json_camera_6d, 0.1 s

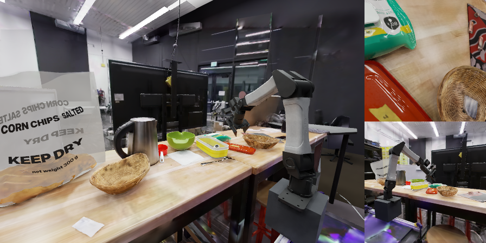R 380 79 915, 20 56 80, 92 -38 4, 60. Camera 327, 3 -99 -17
{"arm": {"position": [0.380, 0.079, 0.915], "rotation": [-0.329, -0.733, 0.596, 0.922, -0.385, 0.036], "gripper": 0.060}}

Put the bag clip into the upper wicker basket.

{"arm": {"position": [0.328, 0.082, 0.861], "rotation": [0.063, -0.748, 0.661, 0.946, -0.167, -0.278], "gripper": 0.058}}
